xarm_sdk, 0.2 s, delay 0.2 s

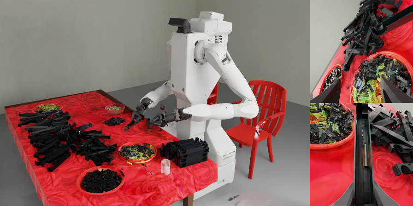R 471 -90 105, 79 42 -45, 59 -72 36, 22. L 450 140 195, 82 -51 -27, -53 -49 -69, 51. Camera 1347 1508 926, -52 -78 -34, -83 56 0
right.set_servo_cartesian([471.3, -89.8, 105.2, 141.5, -54.8, 72.4])
right.set_gripper_position(212)
left.set_servo_cartesian([450.2, 140.2, 194.8, -111.6, -41.8, -107.0])
left.set_gripper_position(481)

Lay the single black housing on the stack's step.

right.set_servo_cartesian([482.0, -61.1, 125.8, 124.4, -47.2, 99.2])
right.set_gripper_position(0)
left.set_servo_cartesian([453.2, 108.2, 198.7, -112.3, -29.2, -119.7])
left.set_gripper_position(398)
